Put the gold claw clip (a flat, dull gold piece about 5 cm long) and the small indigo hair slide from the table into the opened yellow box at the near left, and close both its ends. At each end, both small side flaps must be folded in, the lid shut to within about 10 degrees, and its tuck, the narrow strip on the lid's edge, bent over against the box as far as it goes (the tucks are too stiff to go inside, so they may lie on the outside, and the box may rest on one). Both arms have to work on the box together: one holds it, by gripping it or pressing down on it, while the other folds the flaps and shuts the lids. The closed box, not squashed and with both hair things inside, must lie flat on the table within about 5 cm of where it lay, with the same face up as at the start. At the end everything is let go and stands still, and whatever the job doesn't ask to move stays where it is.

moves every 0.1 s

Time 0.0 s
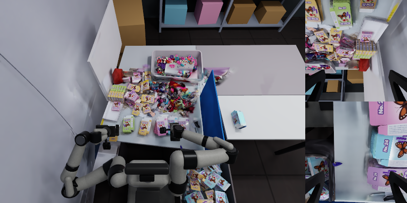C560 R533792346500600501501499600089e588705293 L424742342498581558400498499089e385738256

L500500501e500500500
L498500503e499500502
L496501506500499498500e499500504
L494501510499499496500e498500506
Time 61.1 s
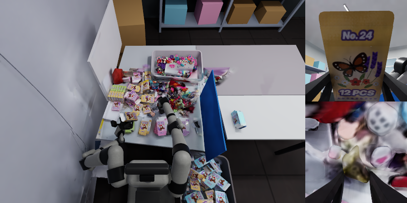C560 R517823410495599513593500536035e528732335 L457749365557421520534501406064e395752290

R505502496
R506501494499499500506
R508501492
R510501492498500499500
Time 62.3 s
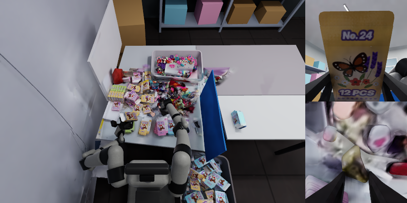C560 R520823406495599512592500539032e537732334 L457749365557421520534501406064e395752290

R503501499
R503502499
R503502498
R503501499
R503502498
R503502498
R503501499
R503501499
R503502498
R503502498
R503499499499499499514
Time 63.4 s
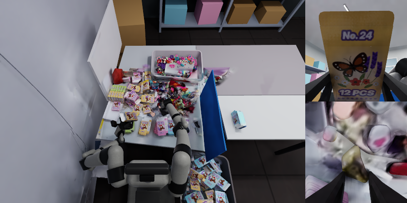C560 R520823406495599512592500539034e537732334 L457749365557420520534501406064e395752290

R503497499499499499514
R502494499499498499509
R499490501499497499500
R496489504498492498500
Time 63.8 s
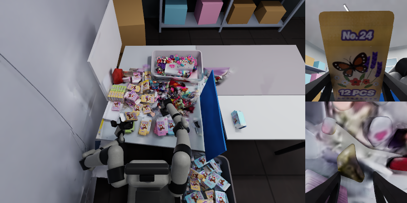C560 R522823404495600508591501542045e536731334 L457749365557420520534501406064e395752290

R495488509498487497500
R492487510498484497500
R488486512498483498500
R489487513499486498500
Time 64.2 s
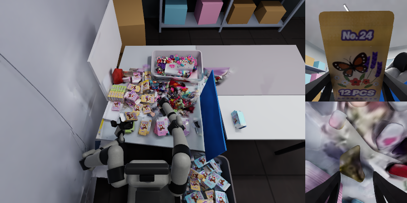C560 R522822404500600500581500559045e529728335 L457749365557420520534501406064e395752290

R489487512500490499500
R490490509501495500500
R495492508
R497494506
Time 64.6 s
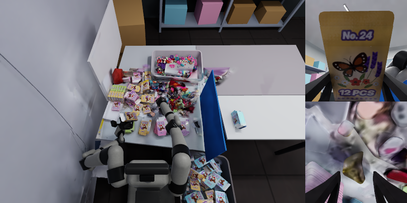C560 R520821406500600499577500564045e525727336 L457749365557420520534501406064e395752290

R497493506
R496493506
R497494505
R497495504
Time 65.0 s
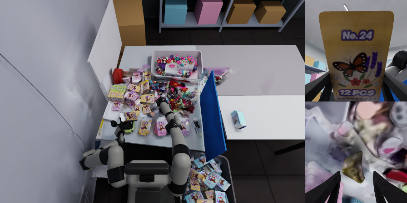C560 R520820406500600500577500564045e525727336 L457749365557420520534501406064e395752290

R498497503
R499498502
hold
hold
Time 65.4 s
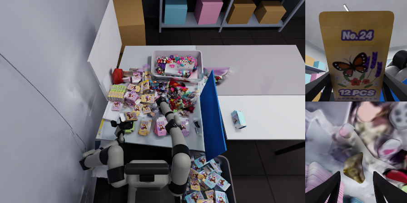C560 R519820406500600500577500564045e525727336 L457749365557420520534501406064e395752290

hold
R500502499500498500500
R500504498500496500500
R499506497500496501500
R502507497501497500500
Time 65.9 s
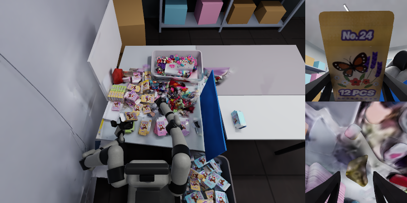C560 R518821406500600500573500568045e526727335 L457749365557420520534501406064e395752290

R502506498
R501506499
R500506500
R501507499
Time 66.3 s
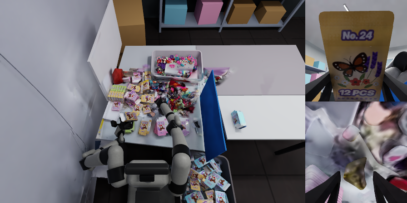C560 R519822406500600502573499569045e527728335 L457749365557420520534501406064e395752290

R500507497
R500506497
R501504498
R501504497
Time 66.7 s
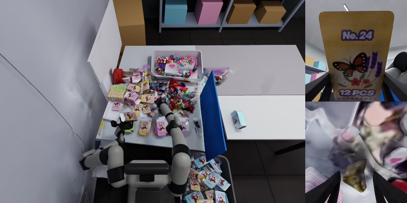C560 R519823406500600502573498569045e526728335 L457749365557420520534501406064e395752290

R501504497
R501504497
R500503497
R501503497
R500503497
R500503498
R500503498
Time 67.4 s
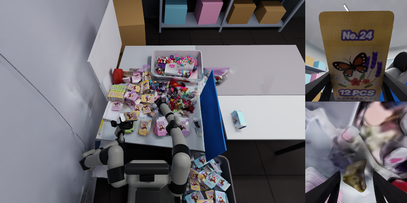C560 R519823406500600502573499569045e526728335 L457749365557420520534501406064e395752290

R501503497
R500503497
R499503498
R499503498
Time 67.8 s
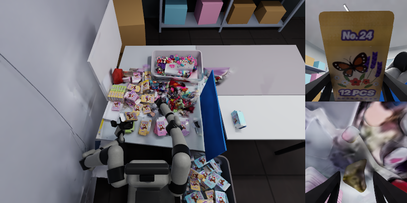C560 R519823406500600502573499569045e526728335 L457749365557420520534501406064e395752290

R501503497
R500503497
R499502498
R499503498
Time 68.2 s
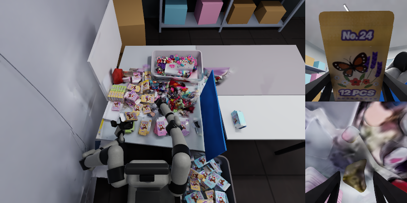C560 R519823406500600502573499569045e526728335 L457749365557420520534501406064e395752290

R501503498
R500503498
R500503498
R501502496499499500494
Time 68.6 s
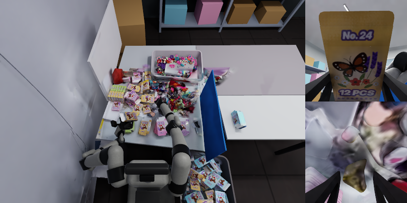C560 R519823406500600502573499569045e526728335 L457749365557420520534501406064e395752290

R501502494499499500494
R501502496499500500488
R503502497499501500488
R504503498500501499488
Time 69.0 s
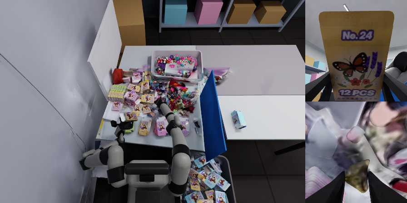C560 R518823406499600501572500569032e527728335 L457749365557420520534501406064e395752290

R500500500500500500488
R500500500500500500494
R501501500500500500494
R501501500500500500494
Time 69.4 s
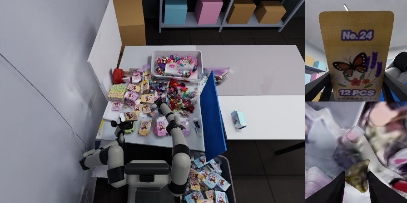C560 R518823406499600501572500569032e527728335 L457749365557420520534501406064e395752290

R501498500500500500504
R501496500
R501492500
R501488501
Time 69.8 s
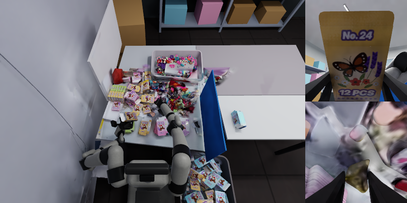C560 R517823404498600500572502569032e528728335 L457749365557420520534501406064e395752290

R503487503
R503485506
R502486508
R501489507
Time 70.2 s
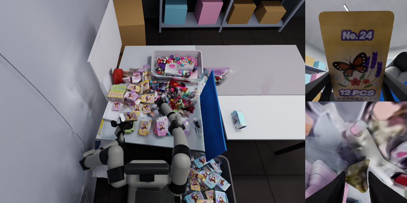C560 R518821404498600500572502569032e530727335 L457749365557420520534501406064e395752290

R501492506
R501492505
R500492505
R501492506
R500494505
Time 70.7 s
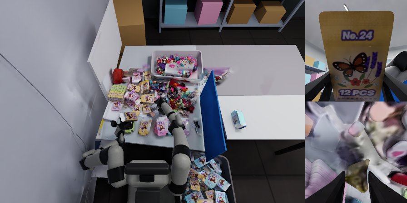C560 R518820405498600500572501569032e530726335 L457749365557420520534501406064e395752290

R500497502
hold
R501499501
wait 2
R500494500
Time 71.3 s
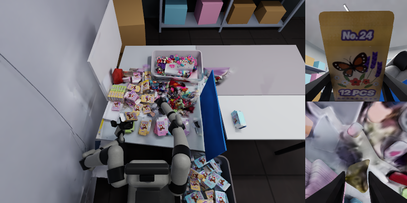C560 R518819405498600501572501569032e530725335 L457749365557420520534501406064e395752290

R501488500
R500474501
R501465501
R496457498501496502500
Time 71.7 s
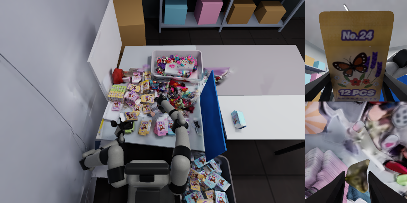C560 R516809405498600501571501570032e536720334 L457749365557420520534501406064e395752290

R490453494502493504500
R482451486502489506500
R478449483503485508500
R474449480503483509500
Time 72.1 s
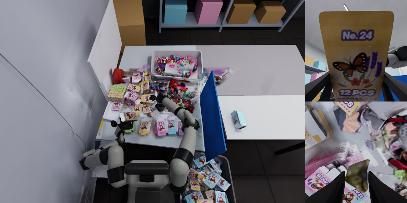C560 R507789399488599503557505582032e548710331 L457749365557420520534501406064e395752290

R473448479502483510500
R471448478502483510500
R470448478502483510500
R469448478502483510500
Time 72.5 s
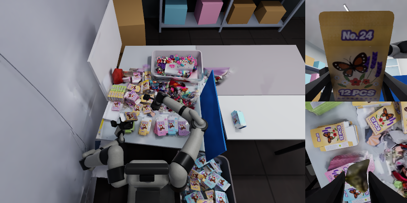C560 R494767390474596501534508594032e555698325 L457749365557420520534501406064e395752290

R470449478502482510500
R468448477502482511500
R468447478502483511500e507484490
R466449477502482510500e504488494
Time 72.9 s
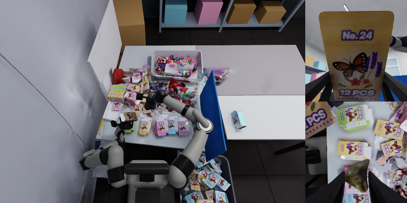C560 R481746380460591495508508599032e558689321 L457749365557420520534501406064e395752290

R465455476502482510500
R459465475502482510500
R453471474502482510500
R447480470501482510500
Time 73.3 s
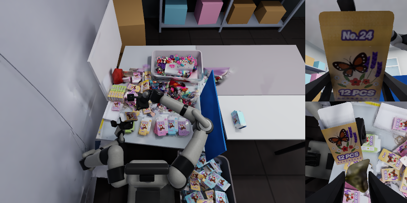C560 R464732372450586489483503599032e556687322 L457749365557420520534501406064e395752290

R445484468501482509500
R460489476501487507500
R472493484500491505500
R487496493499495503500
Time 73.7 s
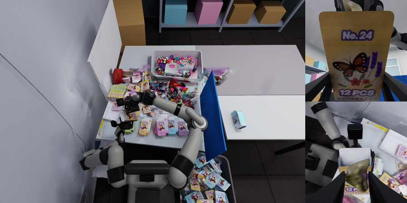C560 R450728363446582482467499594032e551689325 L457749365557420520534501406064e395752290

R495499497
hold
hold
hold
hold
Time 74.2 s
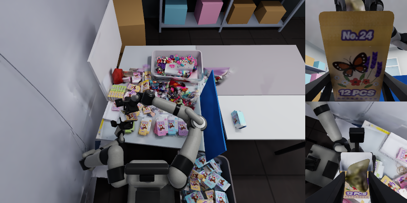C560 R449728362445581480465500594032e550689325 L457749365557420520534501406064e395752290

hold
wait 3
R496502499
R492505497
R486512494500501501500
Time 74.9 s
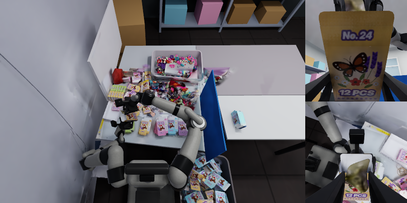C560 R447729363444581480466499594032e549690326 L457749365557420520534501406064e395752290

R480516492
R482520490499500501500
R483519489
R489517492
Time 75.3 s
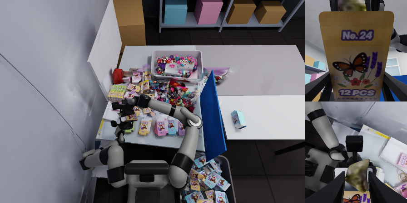C560 R441735361443580481466499594032e546694329 L457749365557420520534501406064e395752290

R493515494
R499512497
R503511499
R506510501
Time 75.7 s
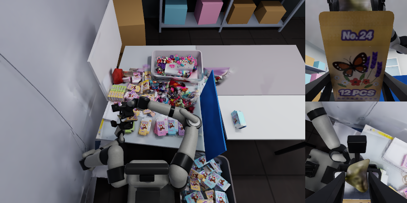C560 R441739360443579479466500594032e546696329 L457749365557420520534501406064e395752290

R508510503
R507508502
R505506501
R502504500
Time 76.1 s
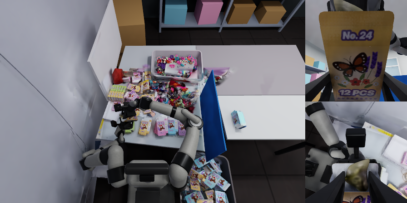C560 R443741361443579480467500594032e548697329 L457749365557420520534501406064e395752290

R500503499
R500503498
R500502498
R500502498
R500502499
R500502499
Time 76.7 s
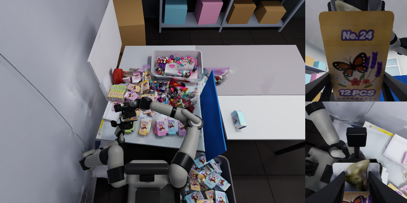C560 R444742360443580480466500594032e549697329 L457749365557420520534501406064e395752290

R499501500
hold
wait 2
R500500501500501500514
R500500500500501500509
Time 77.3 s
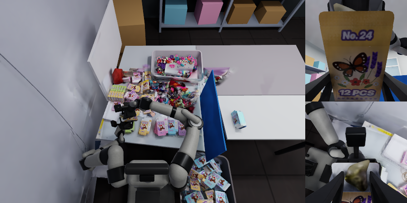C560 R443742361443580481467499594038e549697329 L457749365557420520534501406064e395752290

R500500499499500500505
hold
hold
hold
